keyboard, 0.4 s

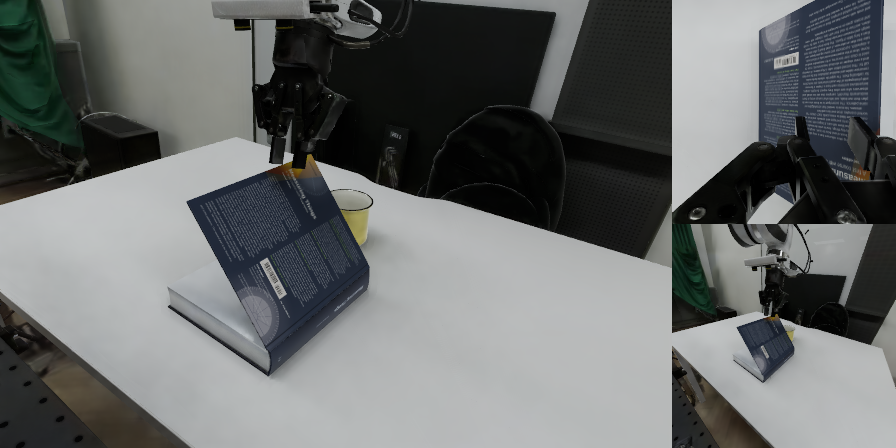R -50 193 529, -10 95 -29, -82 8 57, 32. Camera 429, 3 48 88, 100 -7 0

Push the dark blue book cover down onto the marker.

> a11 f42 w5 i5 l1
